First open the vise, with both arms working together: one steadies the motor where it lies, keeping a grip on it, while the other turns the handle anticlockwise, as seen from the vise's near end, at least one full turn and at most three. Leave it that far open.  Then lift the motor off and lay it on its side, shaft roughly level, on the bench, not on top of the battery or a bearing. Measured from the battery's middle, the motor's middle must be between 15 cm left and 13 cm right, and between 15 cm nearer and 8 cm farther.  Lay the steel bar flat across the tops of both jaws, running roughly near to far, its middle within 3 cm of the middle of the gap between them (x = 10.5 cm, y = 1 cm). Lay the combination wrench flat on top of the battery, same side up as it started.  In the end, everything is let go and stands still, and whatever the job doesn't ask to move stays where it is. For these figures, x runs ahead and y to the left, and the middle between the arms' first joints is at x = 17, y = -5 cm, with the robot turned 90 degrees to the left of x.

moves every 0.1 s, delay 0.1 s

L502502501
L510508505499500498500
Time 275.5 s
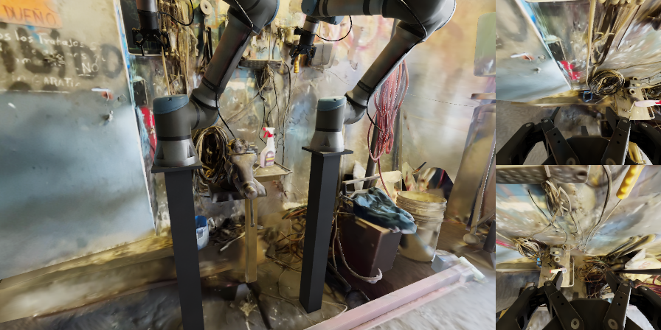C516 R572450583485587547595499532088 L389451518486588545595500531087

L521517510498501496500
L533527514497501493500
L544536516496501491500
L555544516495501490500
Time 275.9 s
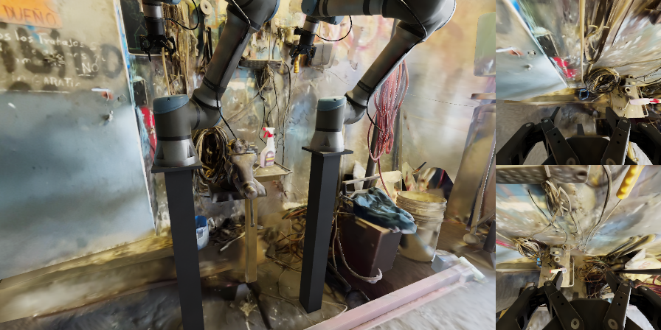C516 R572450583485587547595499532088 L398457522491590543595495530087

L566550513493501490500
L574555508492501491500
L581558501490501491500
L586561491489501492500
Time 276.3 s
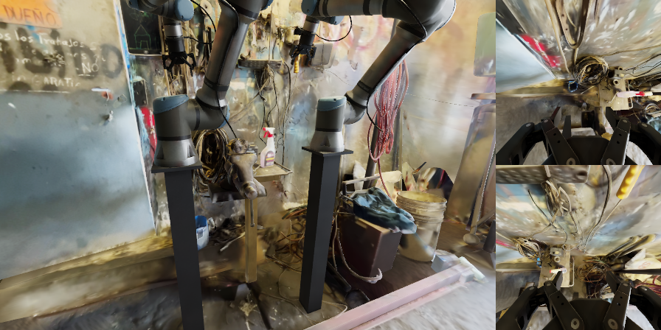C516 R572450583485587547595499532088 L422475526503594535594486530087

L588562481488501494500
L586563470487501496500
L581562461487501499500
L574560451488501500500
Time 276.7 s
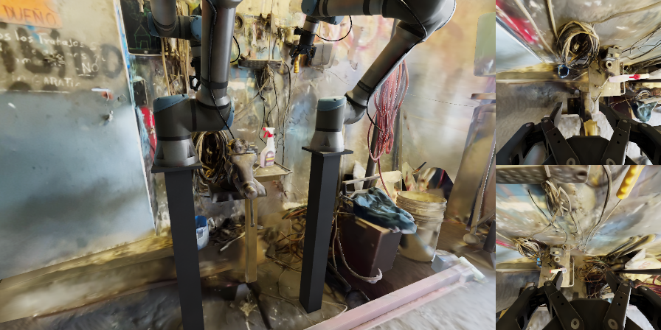C516 R572450583485587547595499532088 L453498519510597520594484531087

L566556445489501503500
L555552441490501504500
L545546442492501505500
L534541444494501505500
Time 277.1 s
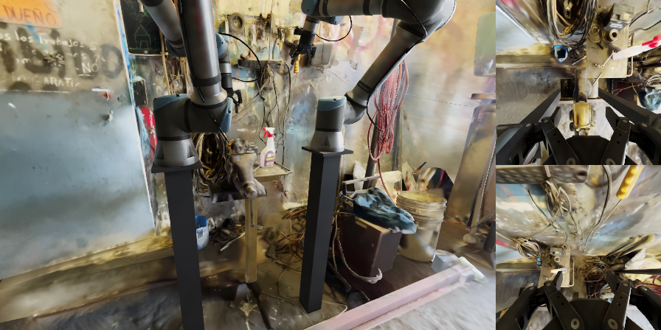C516 R572450583485587547595499532088 L476518499507600507594491532087

L525534450495501505500
L517528457496500505500
L510520468497500503500
L505513480
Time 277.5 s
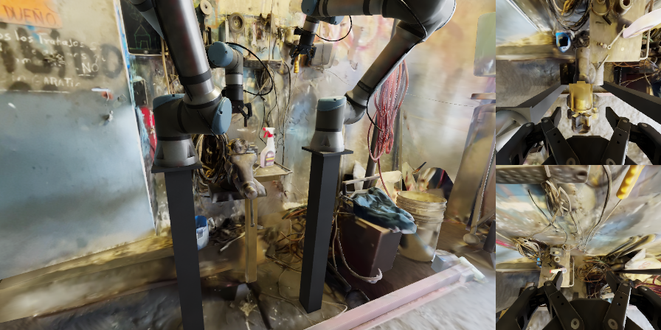C516 R572450583485587547595499532088 L485530481501600501595499532087

L502505492
L501501498
hold
hold
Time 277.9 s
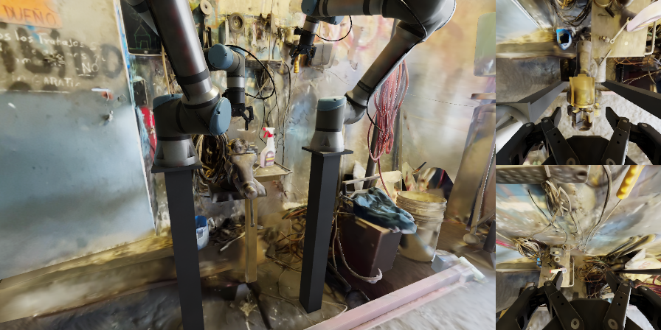C516 R572450583485587547595499532088 L486532478501600500595500532087

hold
L501507501
L502523502
L502543502
L501554498
L500551494
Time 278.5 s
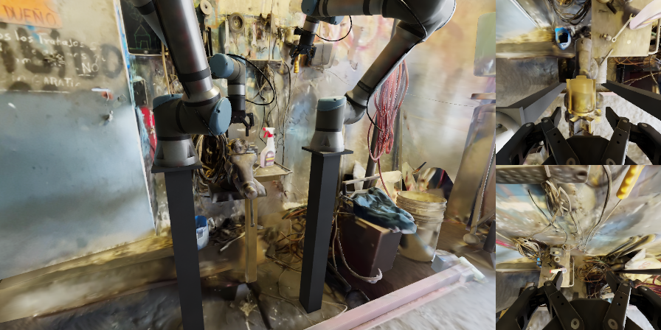C516 R572450583485587547595499532088 L487542479501600500595499532087

L499535493
L499516496
L499504498
hold
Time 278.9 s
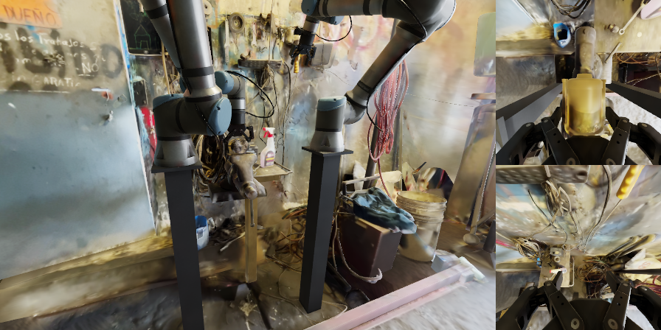C516 R572450583485587547595499532088 L486553477501600500595499532087

hold
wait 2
L500500500500501501460
L500500500500501501460
L500500500500501501460
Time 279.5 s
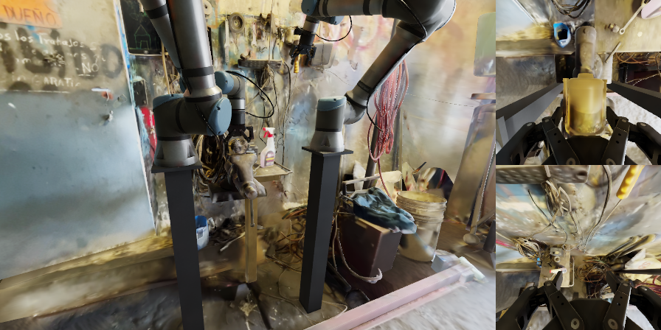C516 R572450583485587547595499532088 L486553477500600500595500531080

L500500500500500500460
L500500500500500500460
L500500500500500500460
hold
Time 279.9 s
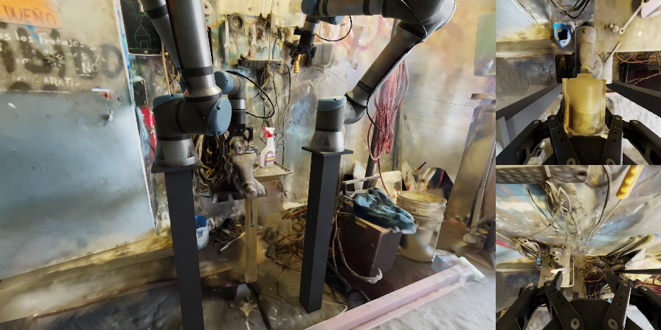C516 R572450583485587547595499532088 L486553477500600500595500531074

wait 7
R498501499
R493502498499499500500
R485505495498497500500
R476509492497496499500
R468511487496494499500
R462515483495493498500
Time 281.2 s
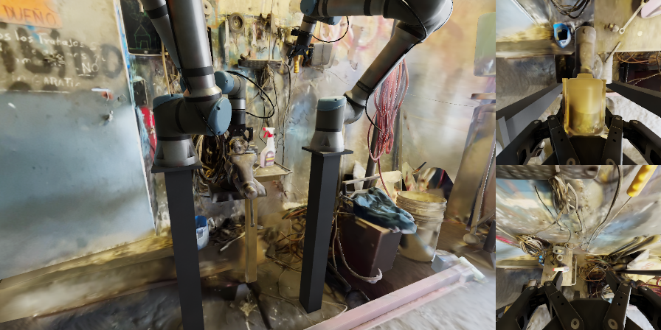C516 R566452581483588544593500536088 L486553477500600500595500531074

R457517478494492498500
R451519472493491497500
R449520467493490496500
R448521460493489495500
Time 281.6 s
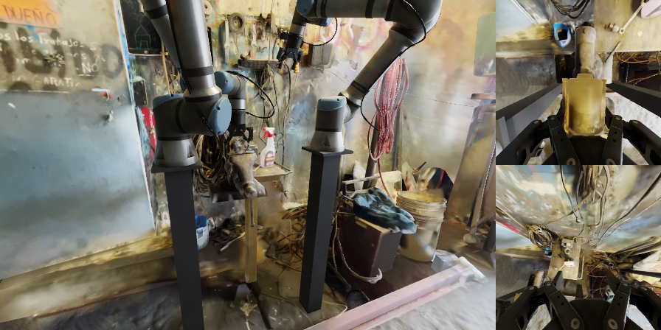C516 R550457573482592535589500545088 L486553477500600500595500531074

R449523454493489494500
R450523448493488493500
R453524443494487492500
R457524437496487492500
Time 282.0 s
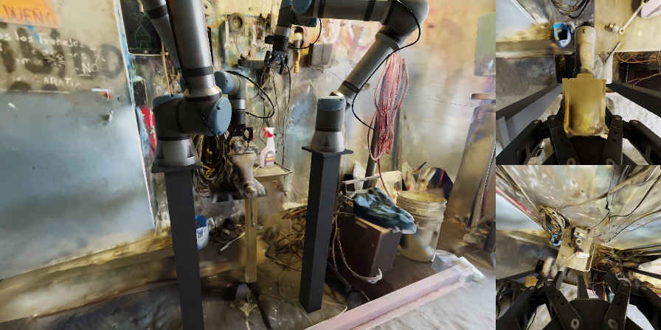C516 R531465556485596524582498558088 L486553477500600500595500531074

R462524432497487491500
R468523429498486490500
R475522427499486489500
R483521426501485490500
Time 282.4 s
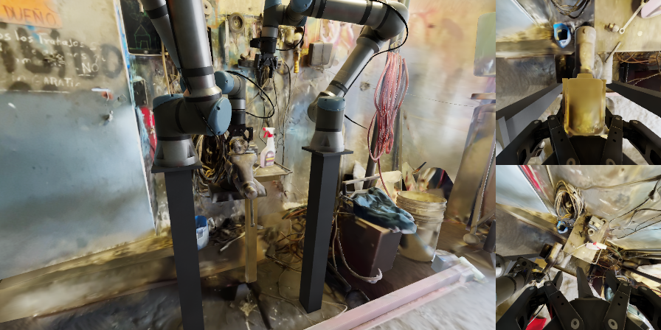C516 R518474531492598519570492571088 L486553477500600500595500531074

R490520426503486490500
R497519429505485491500
R503518431507486491500
R508516435508485493500
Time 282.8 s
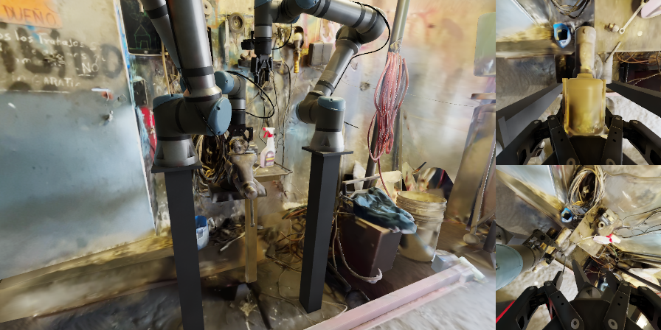C516 R514481504501598522554481582088 L486553477500600500595500531074

R513514438509485494500
R517513444509485495500
R520512448510486496500
R522510454510487498500
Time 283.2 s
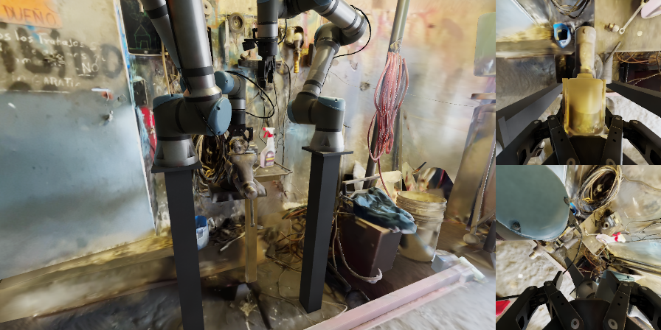C516 R519486482503594533536469588088 L486553477500600500595500531074

R524508458510487499500
R524507464510487500500
R523506468509487501500
R522505473508488503500
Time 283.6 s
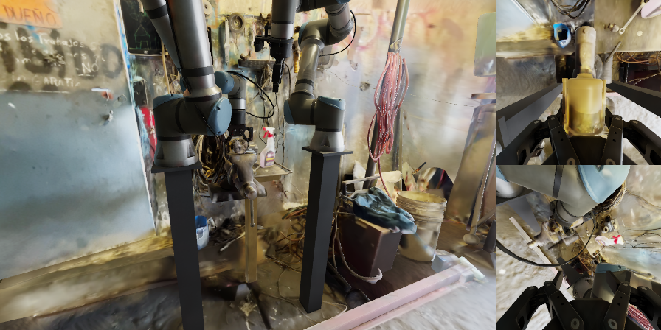C516 R528489467498590544521457588088 L486553477500600500595500531074

R521504477507489503500
R519503481507491503500
R517502484506492503500
R514502487505493503500
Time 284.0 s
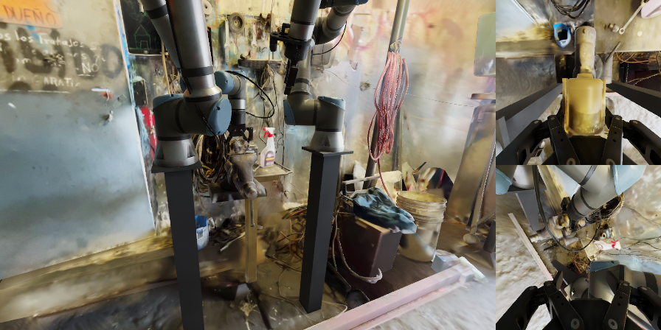C516 R535490459488585551511450586088 L486553477500600500595500531074

R511502490504494503500
R508501493503496502500
R505500496502497502500
R502500499
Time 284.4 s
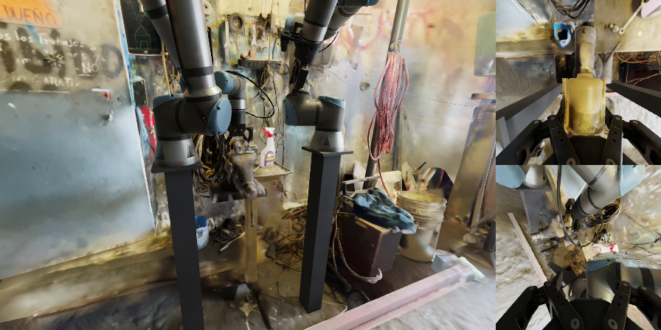C516 R539490456482582554507447584088 L486553477500600500595500531074

hold
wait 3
R499500499
R498501494502501501500
R495502488504503502500
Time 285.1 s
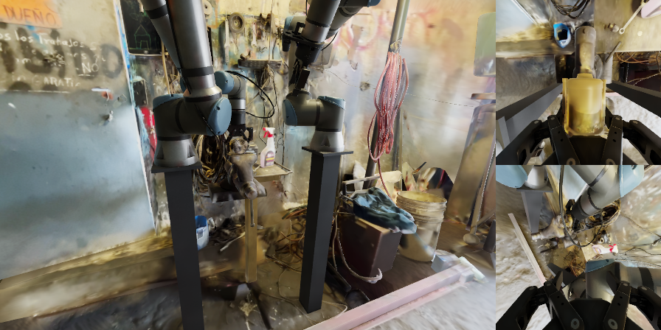C516 R539490455481582554507446584088 L486553477500600500595500531074

R492503481506504504500
R489505475508505505500
R487509469510506507500
R484514464511507508500
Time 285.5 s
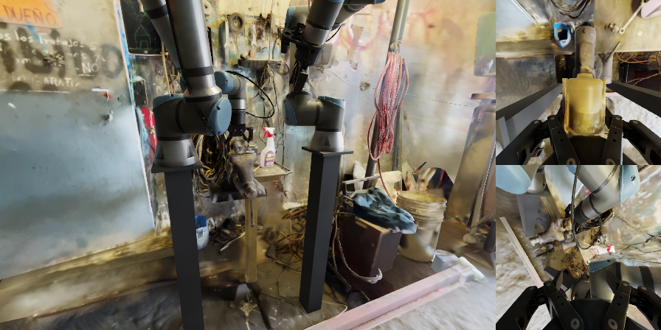C516 R536492448480576562514440578088 L486553477500600500595500531074

R482521461512507509500
R479528459513506509500
R477536458515506510500
R476544459515506510500
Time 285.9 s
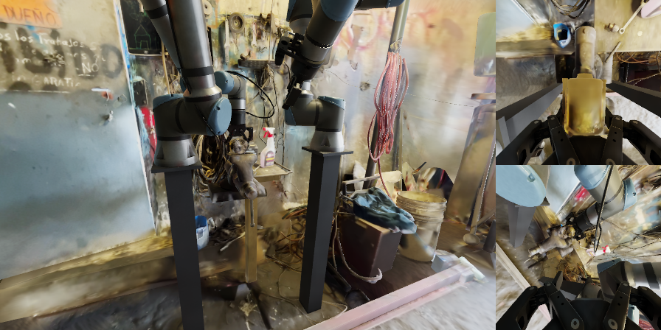C516 R530500435478563575527430566088 L486553477500600500595500531074

R475552461516506511500
R474560465516505511500
R474567470516504511500
R475573477515503511500
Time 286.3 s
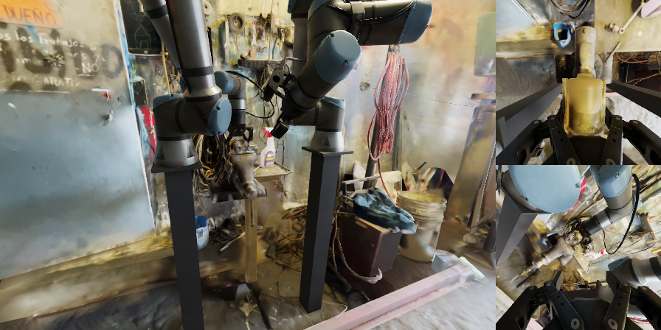C516 R521519421476543587541423549088 L486553477500600500595500531074

R476577484515502510500
R477579491514501510500
R479579498514501509500
R482576504512500508500
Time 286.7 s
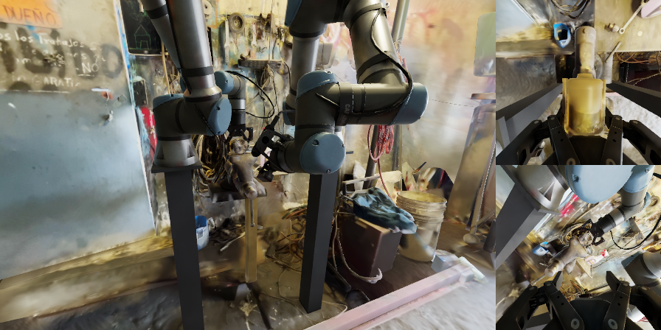C516 R512547416474523594552421534088 L486553477500600500595500531074

R485571509512500507500
R488564513510500506500
R490557514509500505500
R492546514507499504500
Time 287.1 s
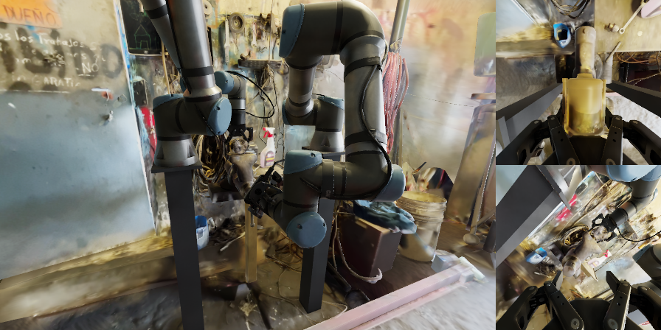C516 R507572419472507596559422522088 L486553477500600500595500531074

R495535511505499503500
R497521508503500502500
R499510503
R499503501
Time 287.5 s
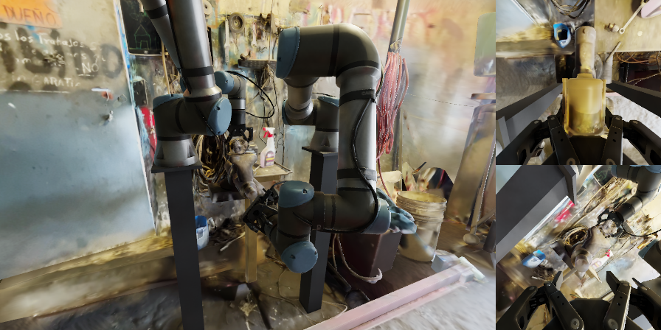C516 R505583422472500596561423518088 L486553477500600500595500531074

hold
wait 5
R493501518
R482501553
R479499568
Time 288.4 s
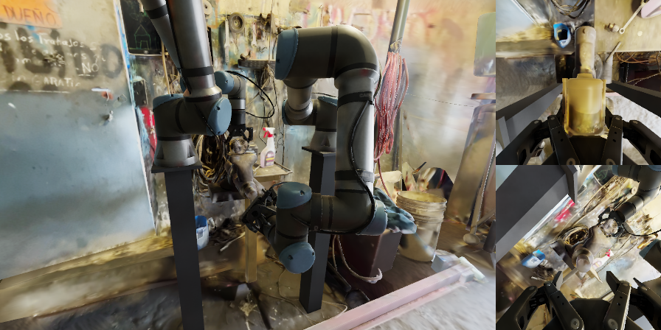C516 R504584427472500596562423518088 L486553477500600500595500531074

R487498544
R496499512
hold
hold
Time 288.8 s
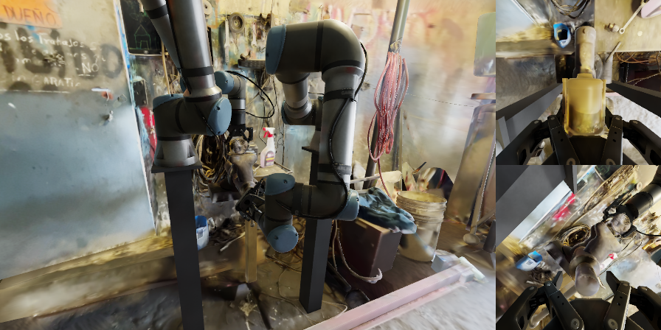C516 R499584441472500596562423518088 L486553477500600500595500531074

hold
R500499500506500478500
R500499500513500455500
R500499500518500438500
R500500499518500438500
R501500500519500438500
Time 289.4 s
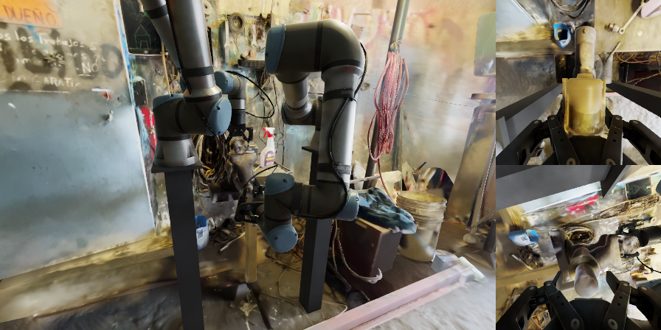C516 R499584440471500596513401504088 L486553477500600500595500531074

R502500501519500438500
R502500502519500439500
R501500501519500439500
R501500501519500438500
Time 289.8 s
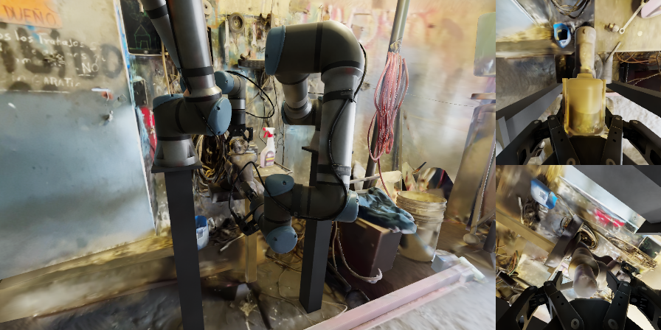C516 R499584440471500596440422482088 L486553477500600500595500531074

R501500501519500438500
R501500501519500438500
R500499500519499438500
R500499500519499438500
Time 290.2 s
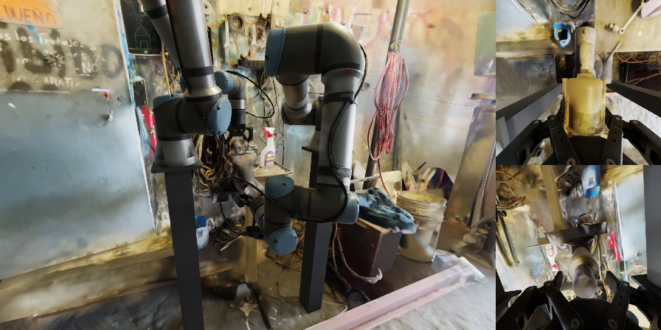C516 R500584440472500596404493472088 L486553477500600500595500531074

R499500500519499439500
R500500500519500439500
R499500500519500438500
R499500500519500438500
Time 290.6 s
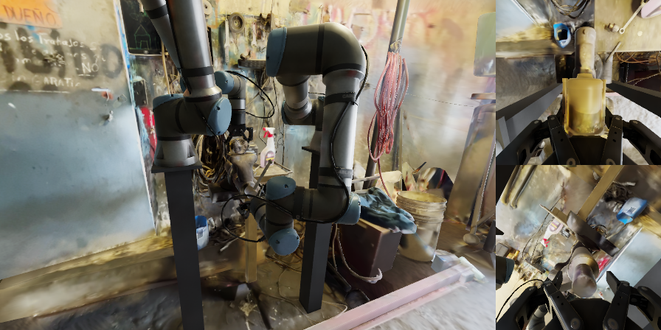C516 R500584441472500596430568479088 L486553477500600500595500531074

R499500500518499438500
R500500500518499439500
R500500500518499438500
R499500500519500439500
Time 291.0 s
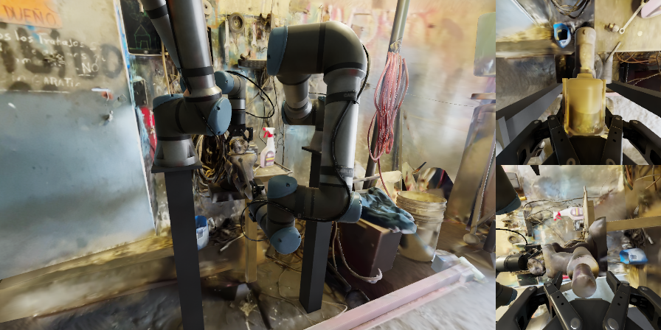C516 R500584441471500596500600500088 L486553477500600500595500531074

R499500499518500438500
R499500499518500439500
R500500500518500438500
R500500500518500439500
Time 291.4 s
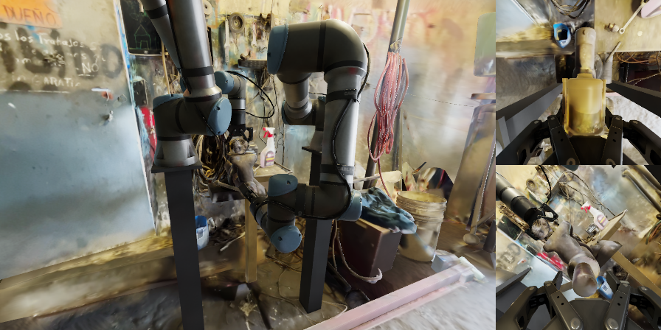C516 R500584441471500596570568521088 L486553477500600500595500531074

R500500500518500438500
R500500500518500439500
R500500500518500438500
R500500500519500439500
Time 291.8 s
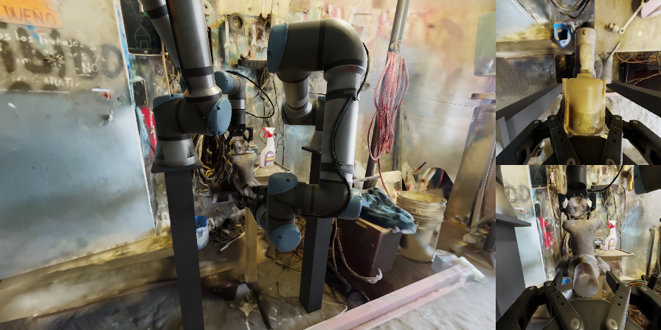C516 R500584440471500596596493529088 L486553477500600500595500531074

R500500500519500438500
R500500500518500439500
R501501501518501438500
R501501501519501439500
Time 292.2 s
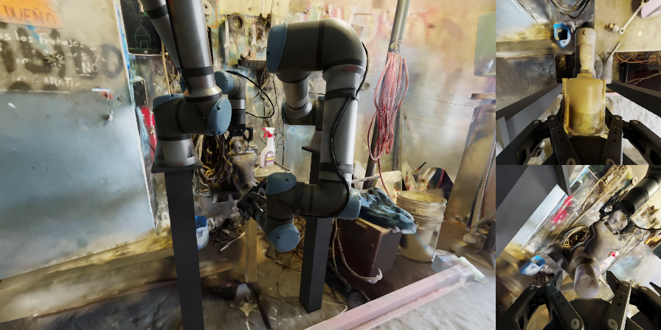C516 R499584440471500596561423519088 L486553477500600500595500531074

R501500501519500438500
R501500501519500439500
R501500502519500438500
R501500501509501470500
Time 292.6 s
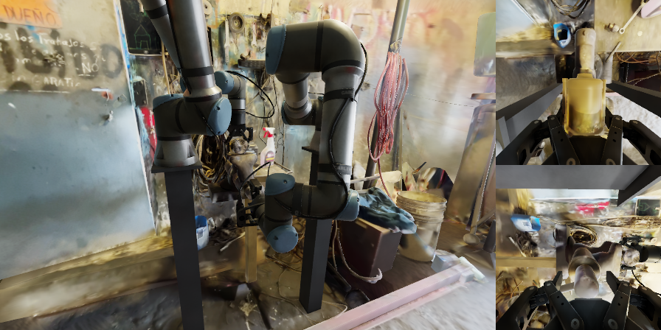C516 R499584440471500596488401497088 L486553477500600500595500531074

R501500502500501502500
R501500501495501517500
R500500500498500508500
hold
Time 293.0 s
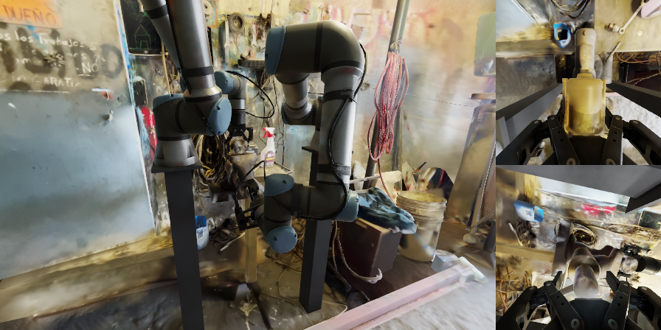C516 R499584440472500596480402494088 L486553477500600500595500531074

hold
hold
hold
R504501493500498500500
R515501475500491500500
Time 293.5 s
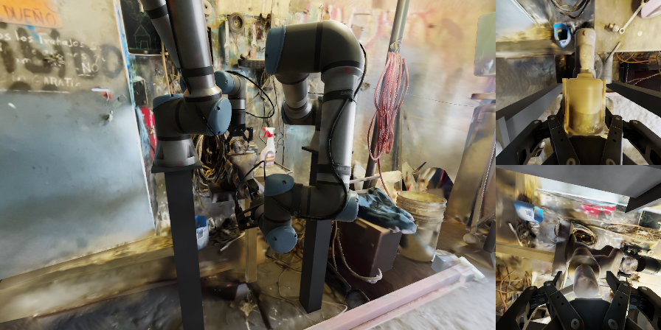C516 R500584440471500596480402494088 L486553477500600500595500531074

R532500450500483500500
R551500430500475500500
R567500421500471500500
R580500421500468500500
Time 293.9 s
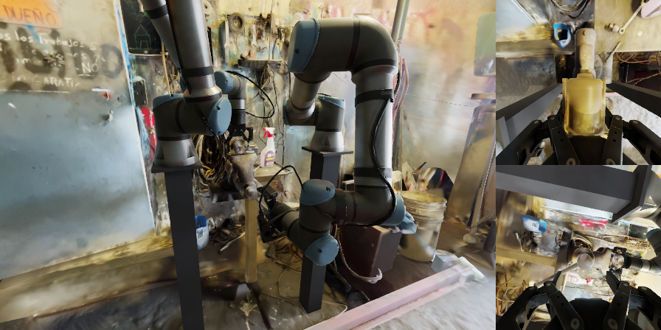C516 R512584422451500587482402490088 L486553477500600500595500531074

R586500430500469500500
R584500444500471500500
R571500460500477500500
R548500477500485500500
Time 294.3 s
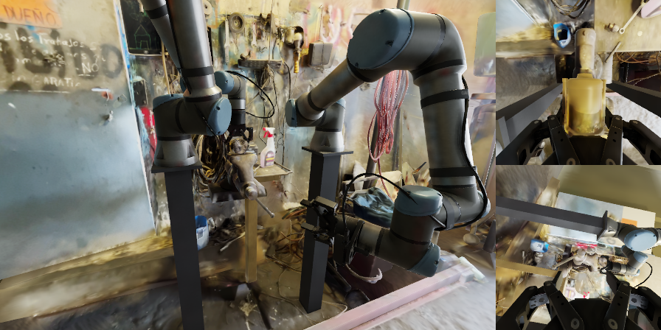C516 R542584398422500563487402484088 L486553477500600500595500531074

R522499490500493500500
R506499498
hold
hold
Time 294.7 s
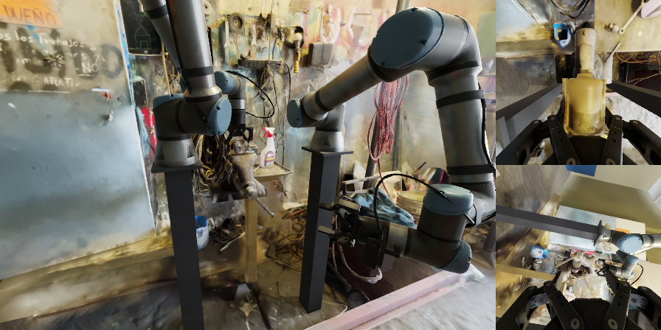C516 R551584394416500555489402483088 L486553477500600500595500531074

hold
L500499500
L500497500
L500494500
L501491502
L501487503
L501484503
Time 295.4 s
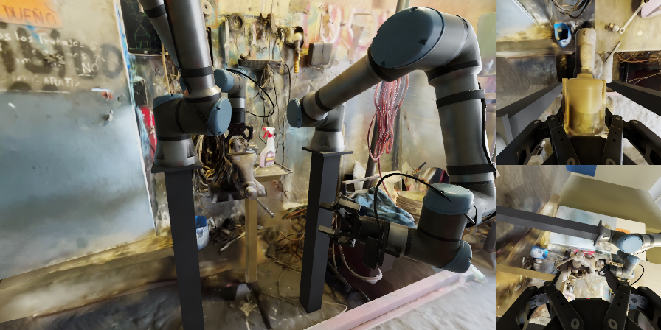C516 R551584394416500555489402483088 L486551476500600499595501531074

L499479506
L498477508
L497473514
L496471516
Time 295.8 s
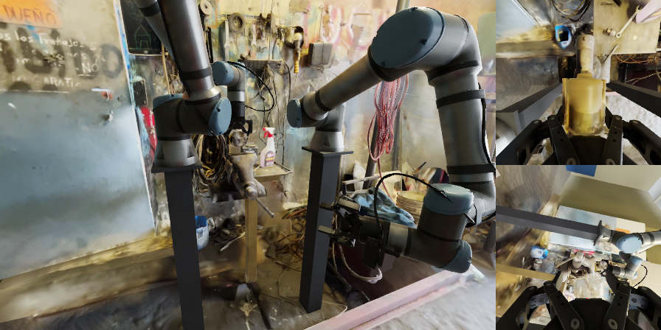C516 R551584394416500555489402483088 L486544478500600499595501531074

L494469522
L492468524
L495479517
L498490508
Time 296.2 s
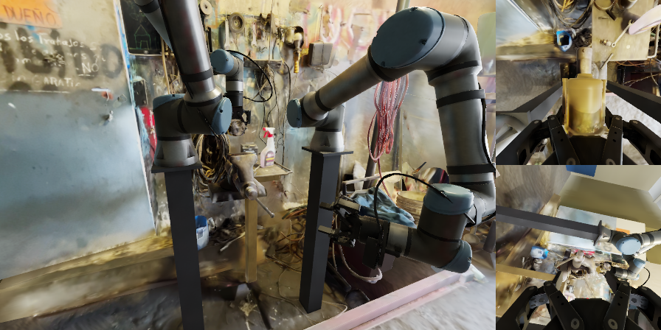C516 R551584394416500555489402483088 L483534485500600499595500531074

hold
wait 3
L501499504501499500490
L502499513501496500490
L503500526501491501490
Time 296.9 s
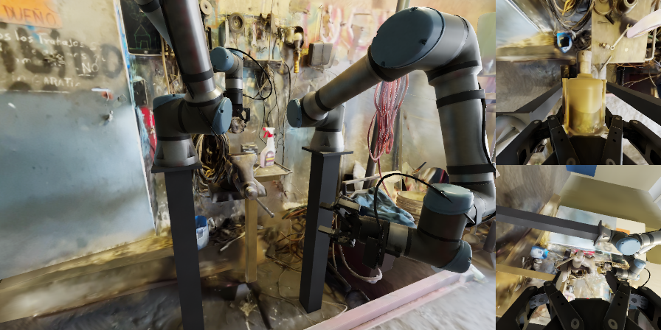C516 R551584394416500555489402483088 L483533486500600500595500531074

L503502541501487502490
L504506553502483502490
L504512564502480503490
L504520572503477503490
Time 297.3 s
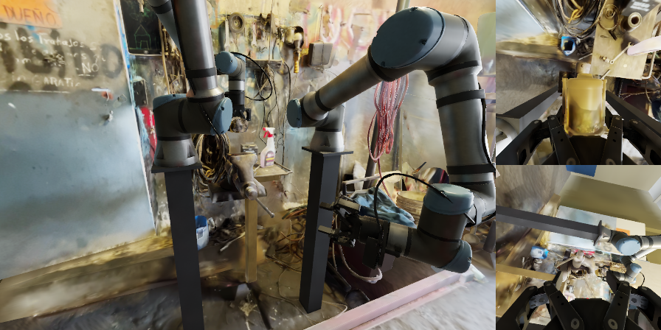C516 R551584394416500555489402483088 L485534501498600502588501547074

L503528578503475503490
L502538581504474503490
L501547581504473503490
L499557578504473503490
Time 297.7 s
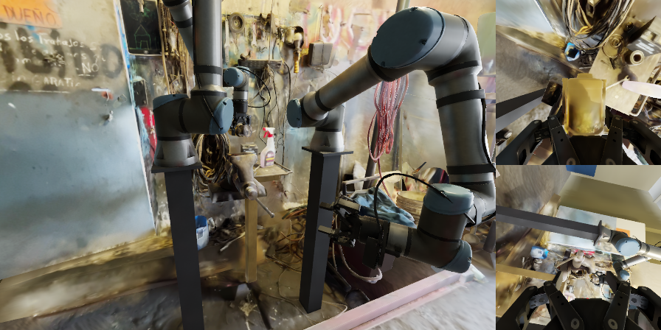C516 R551584394416500555489402483088 L486545529493600504570502572074

L496564573504473502490
L494569566504474502490
L493571556504475502490
L492569546504478502490
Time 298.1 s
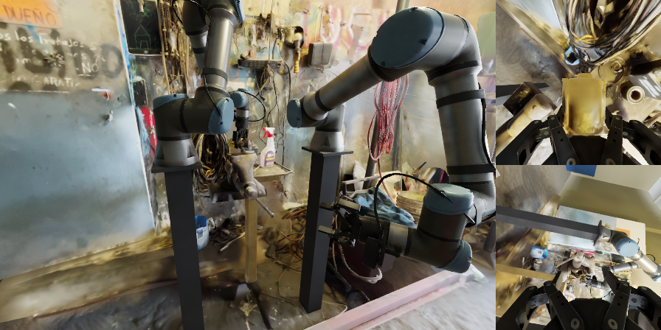C516 R551584394416500555489402483088 L485568555489599506542499591074

L491564537503481502490
L492555528503484501490
L493543519502488501490
L495527511502492501490
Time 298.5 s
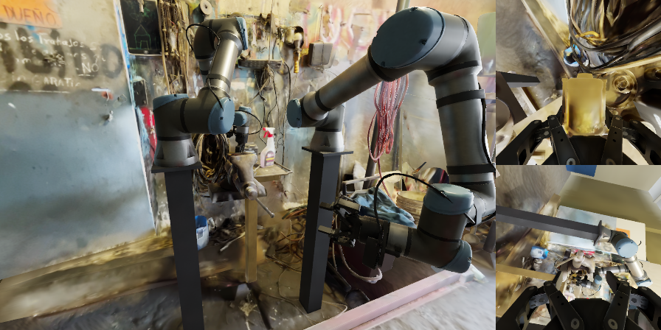C516 R551584394416500555489402483088 L483590568485599507520496598074

L497511505501497501490
L499502502
hold
hold
